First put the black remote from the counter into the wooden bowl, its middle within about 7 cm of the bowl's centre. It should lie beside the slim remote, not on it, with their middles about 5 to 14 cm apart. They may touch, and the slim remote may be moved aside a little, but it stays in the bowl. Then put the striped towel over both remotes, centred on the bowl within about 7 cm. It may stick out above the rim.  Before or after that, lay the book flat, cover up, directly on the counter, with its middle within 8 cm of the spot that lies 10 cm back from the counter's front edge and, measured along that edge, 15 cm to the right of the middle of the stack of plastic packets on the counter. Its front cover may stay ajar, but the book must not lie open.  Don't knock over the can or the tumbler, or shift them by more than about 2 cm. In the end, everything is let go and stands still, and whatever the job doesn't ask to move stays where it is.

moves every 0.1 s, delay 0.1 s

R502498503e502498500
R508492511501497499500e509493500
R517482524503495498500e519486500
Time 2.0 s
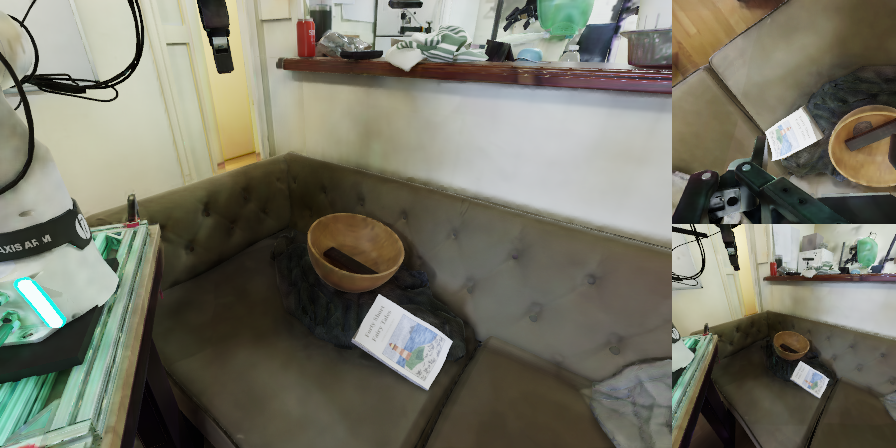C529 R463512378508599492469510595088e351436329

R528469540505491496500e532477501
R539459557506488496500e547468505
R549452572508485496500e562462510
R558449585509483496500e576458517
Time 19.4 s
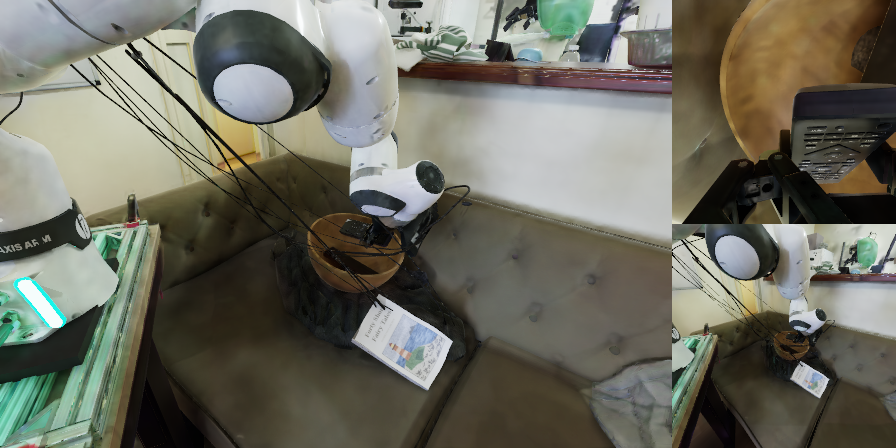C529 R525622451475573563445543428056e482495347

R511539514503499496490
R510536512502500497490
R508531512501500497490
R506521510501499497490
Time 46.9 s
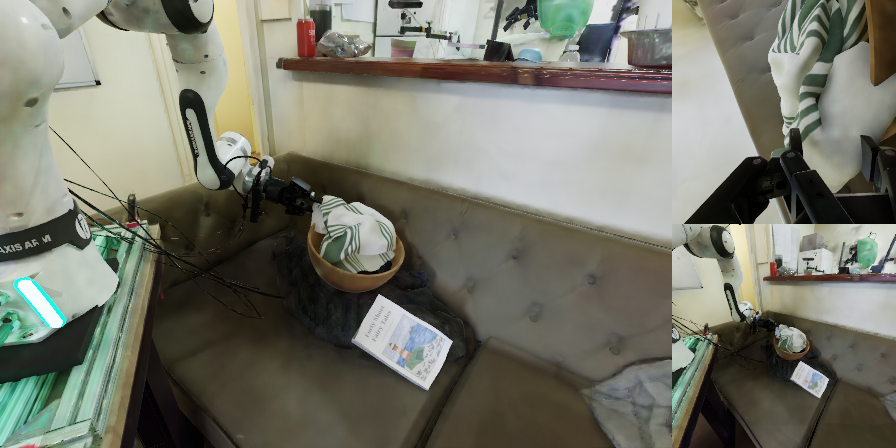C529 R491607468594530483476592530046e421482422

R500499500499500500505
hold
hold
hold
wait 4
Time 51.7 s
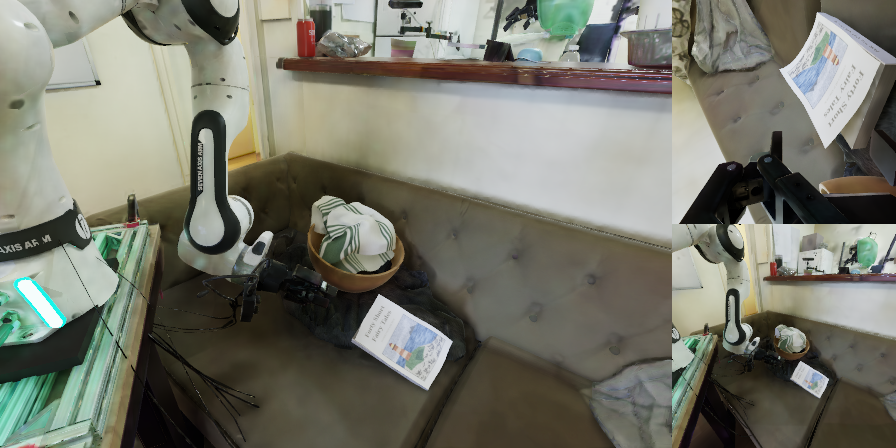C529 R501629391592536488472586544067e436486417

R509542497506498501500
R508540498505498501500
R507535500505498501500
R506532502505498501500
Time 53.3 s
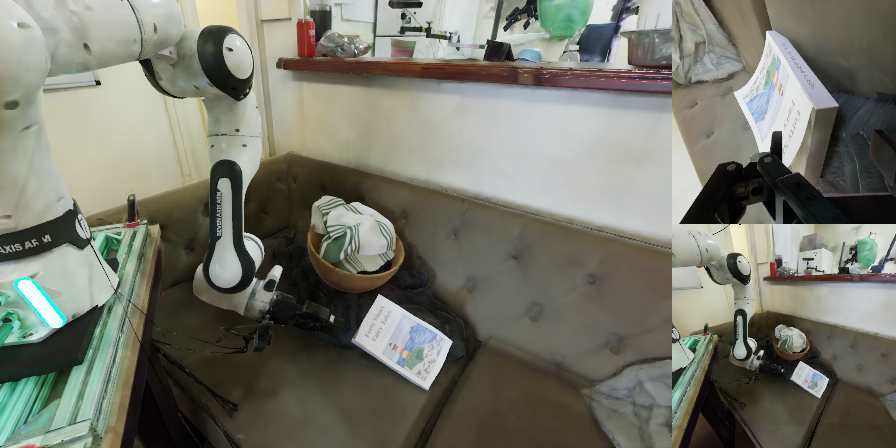C529 R505651391592537492471583548067e439508416

R500504499
R500502500
hold
hold
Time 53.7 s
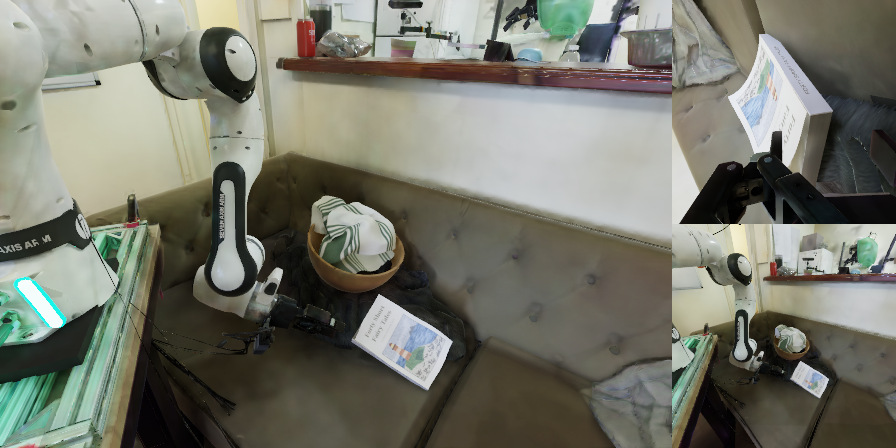C529 R505653390592539493470581549067e440509415

hold
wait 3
R505502497
R511504495499498501500
R517507492499498502500
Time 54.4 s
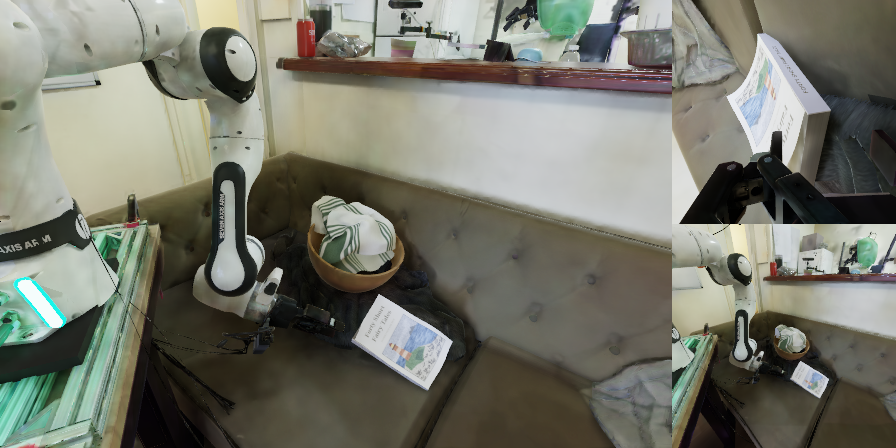C529 R505653391592539493469581549067e441509415

R521508489500498502500
R520508489
R518507491500499501500
R516506494
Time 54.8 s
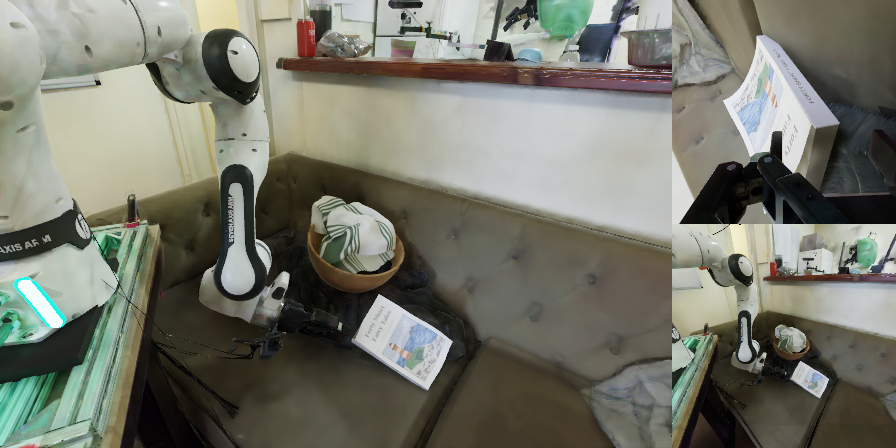C529 R509654388591540495467581548067e443510414

R514505496e510504493
R512504496e510503493
R512504495
R512504494
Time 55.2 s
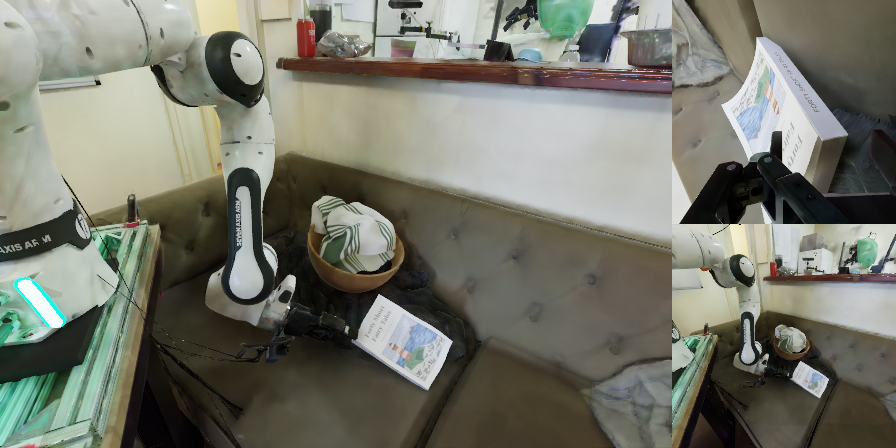C529 R513656387591541496466581548067e445511412

R512503495
R513503495
R513503495
R513503495
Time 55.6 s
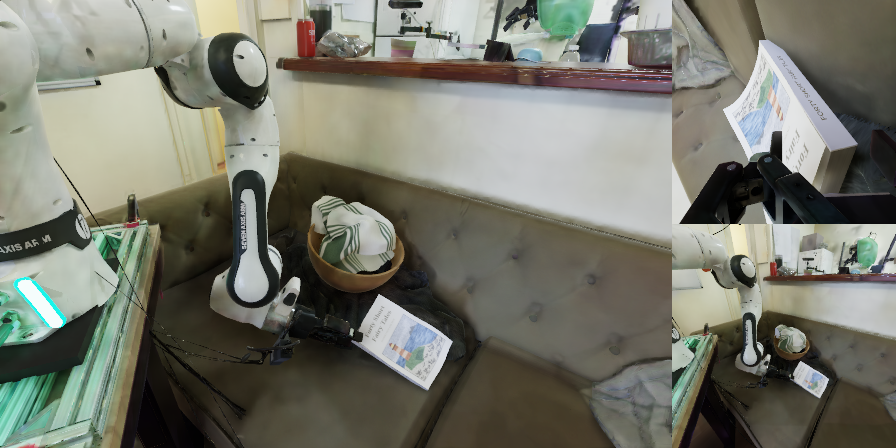C529 R515656386591541496466580549067e447512410

R513502495e511501492
R513502495e512500491
R513501495
R513500495
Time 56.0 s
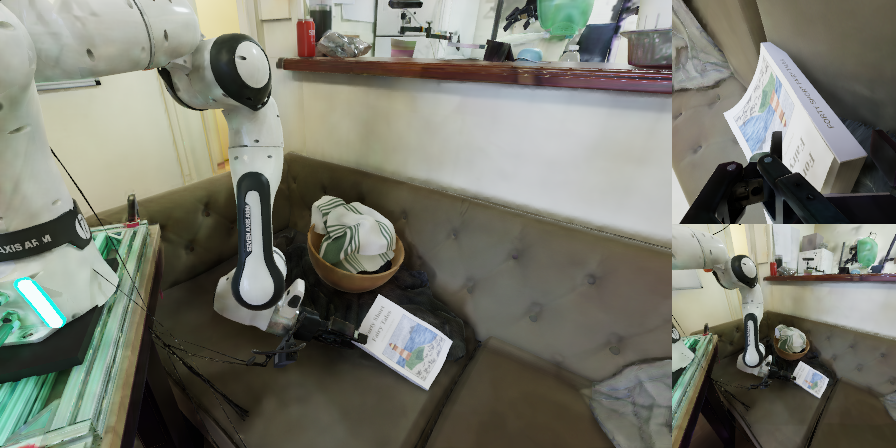C529 R518657385591541496466580549067e449512409

R511500497
R508500498
R506500499
R505500499
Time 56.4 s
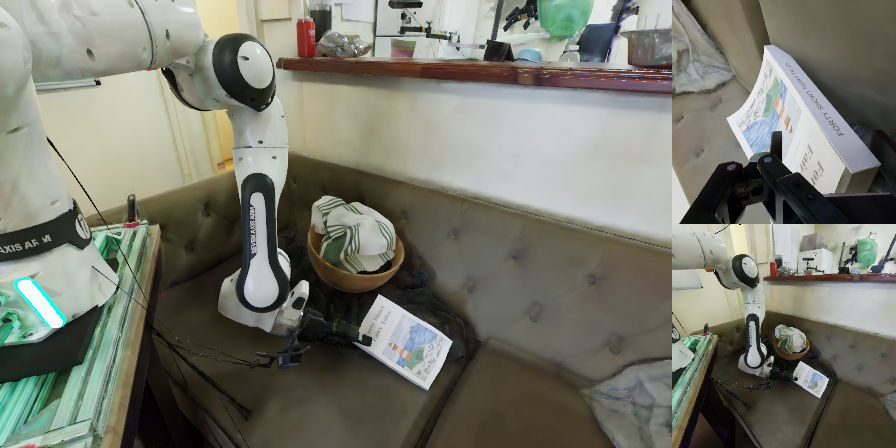C529 R520657384591541496466580550067e451512408

R504500499
R504500499
R503500499
R503500499
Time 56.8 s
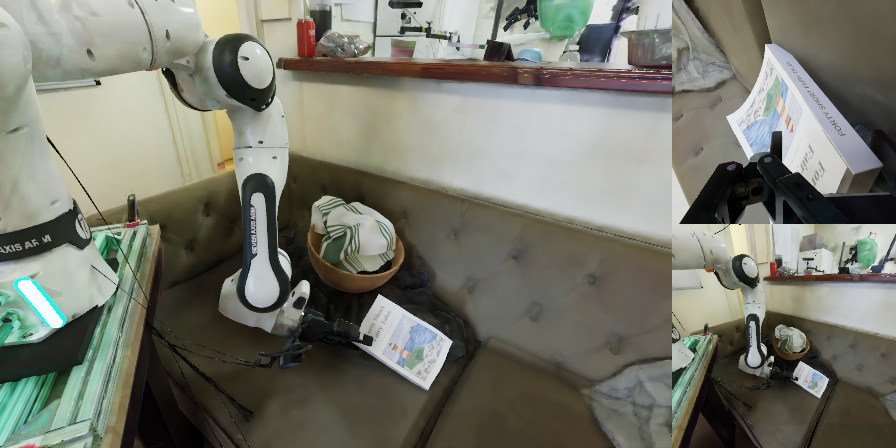C529 R520657384591541496466580549067e451512408

R502500499
hold
hold
hold
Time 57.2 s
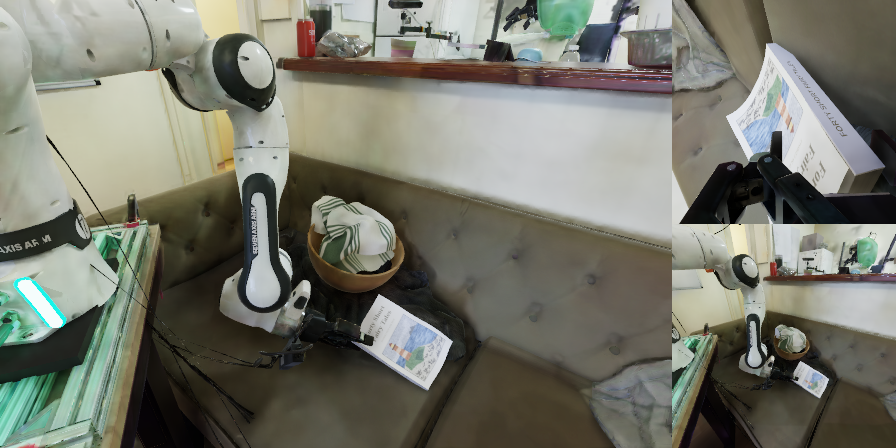C529 R521657384591541496466581548067e451512407

R501500499500500500460
R501500499500500500460
R501499499500500500460
R504496497500501498460
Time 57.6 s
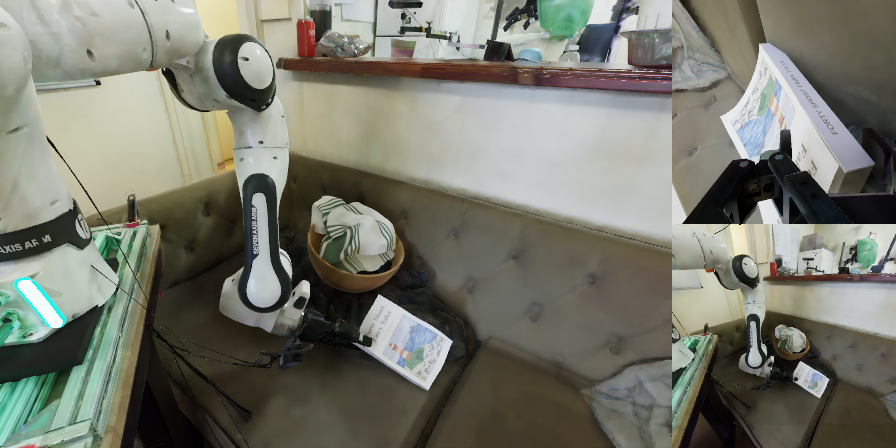C529 R520658385590543497464580548050e451512407

R507493494500502497460
R508491493500502497464
R508490493500502497466
R508491493500502497466
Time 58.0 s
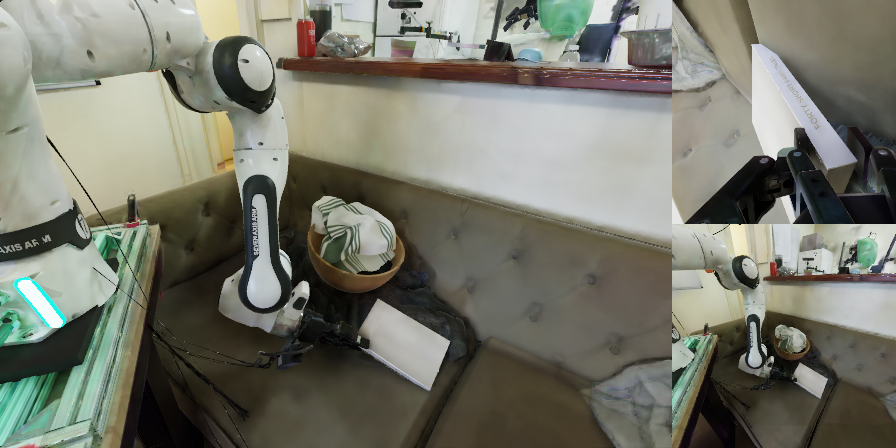C529 R519659385590544497463580548034e451513407

R508491494500502497466
R507491494500502497490
R506492495500502497490
R505492495500502497490
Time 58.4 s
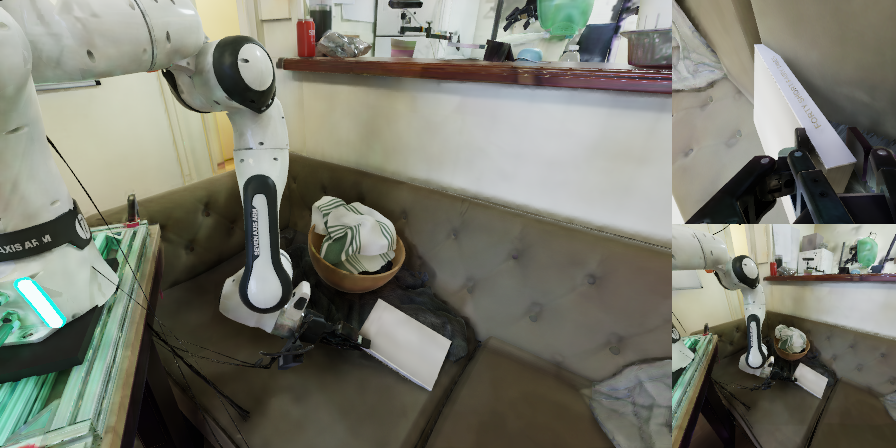C529 R520659385590543497463580548033e451513407

R505492495500502497490
R505483494496501496490
R505474493493499494490
R505465493489498492490
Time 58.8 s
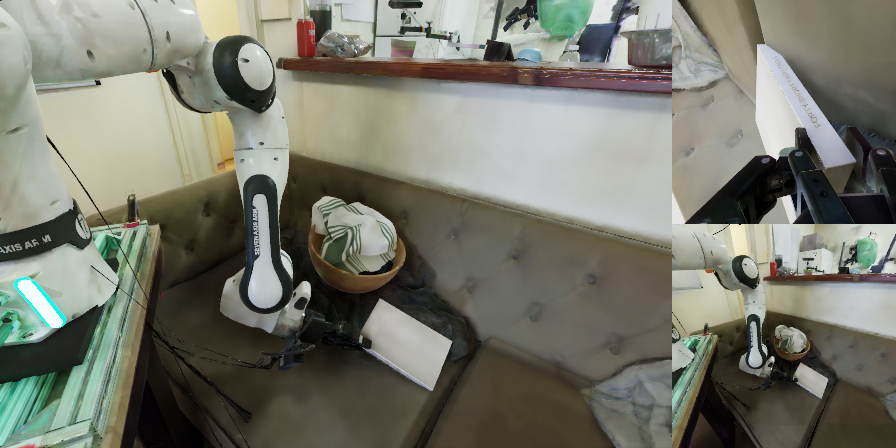C529 R521658384591542497464581546032e451513408

R503458493488498491490
R500449498485496490471
R496444506483494490474
R491439510480492490476
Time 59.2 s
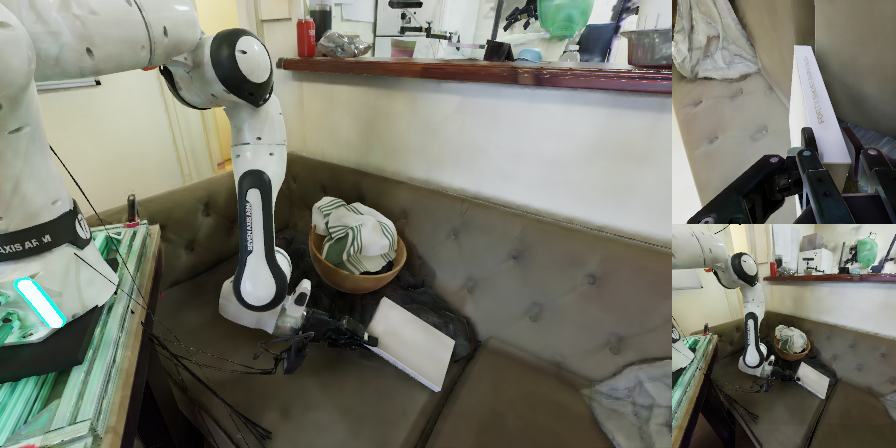C529 R524649379594533493471589534023e449510409

R487434509479492489477
R484431507478492488477
R483430505478493488490
R483447506484495492490e477471514
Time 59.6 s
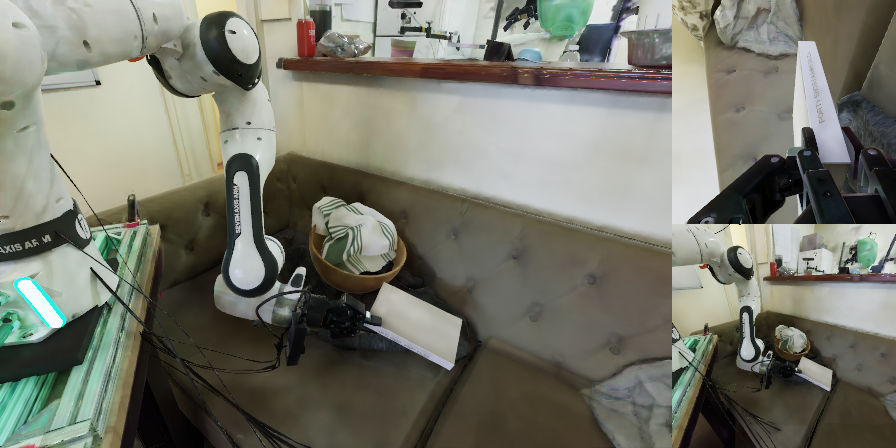C529 R525634379598520493480597512023e443505414

R484464506491497495490
R486478506496498498490
R488484506
R489487507
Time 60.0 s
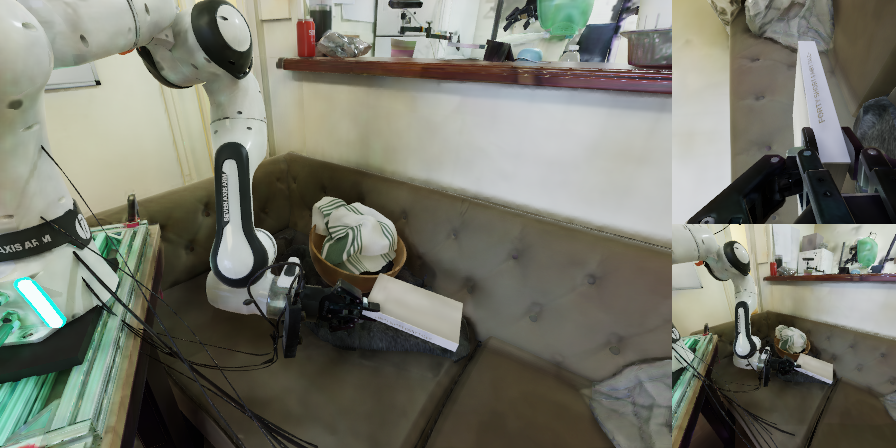C529 R524626378599515494485599501023e439501416

R489487508
R490489508
R491492507
R493496504
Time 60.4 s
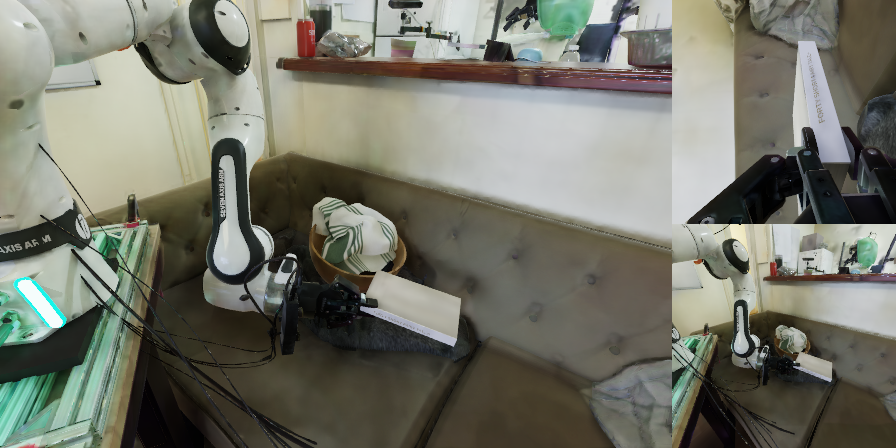C529 R523623380599514495486599500023e439499417

R497499501
hold
R502502498
R502502498
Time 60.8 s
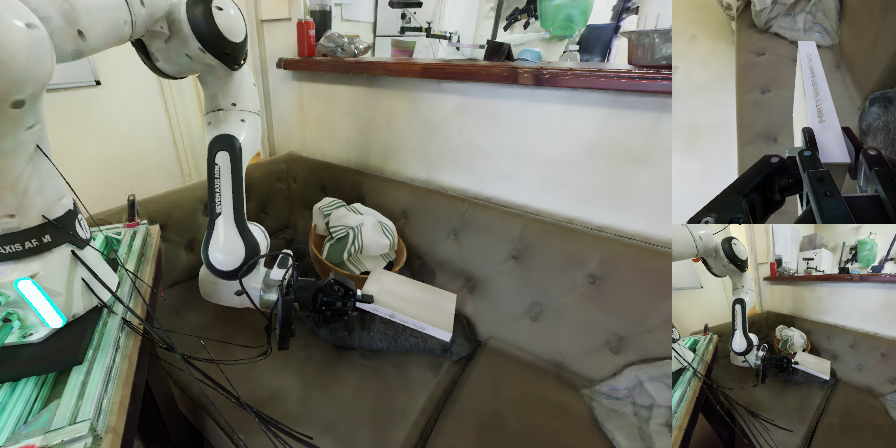C529 R521622381599514496486599500023e438498417

R502502498
R502502498
R502502499
R502502499
R502502499
R502502500
R501502501
R501502501
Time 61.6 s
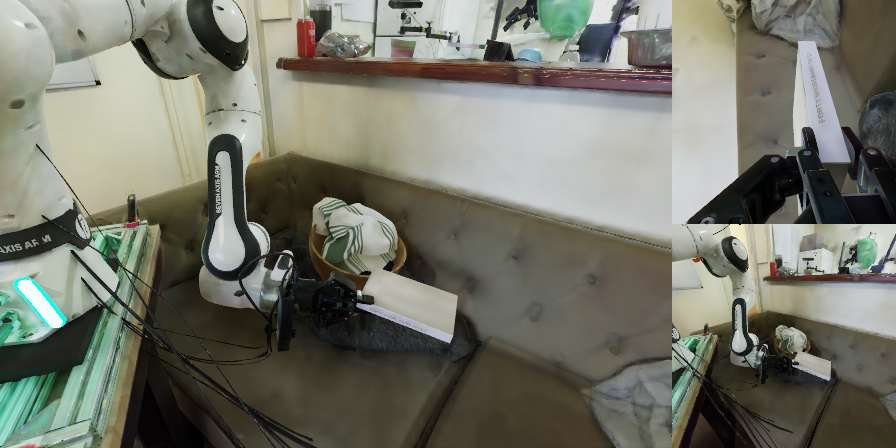C529 R521622380599514495486599501023e438498417

R501502501
R501502501
R501502501
R500502500
R500502500
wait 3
